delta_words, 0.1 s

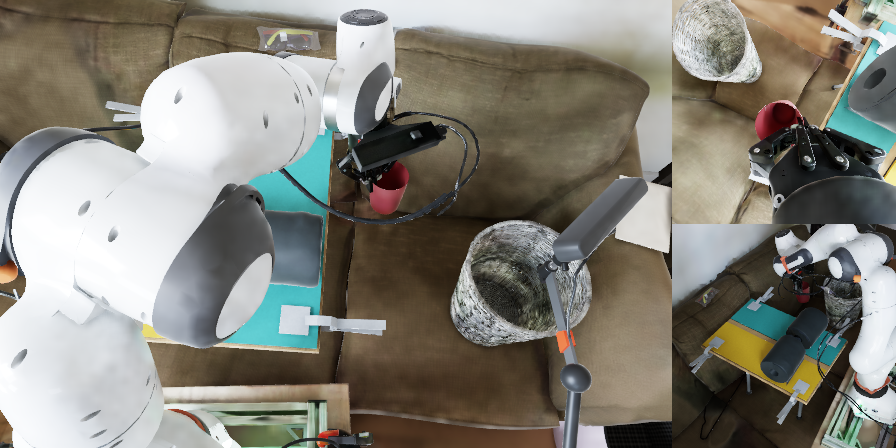R 119 791 466, 15 96 -23, -92 6 -38, 4. Camera 1413, 6 90 43, 100 -6 0

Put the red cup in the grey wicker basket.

R right 95 down 16 near 22 tipright 3 close 4
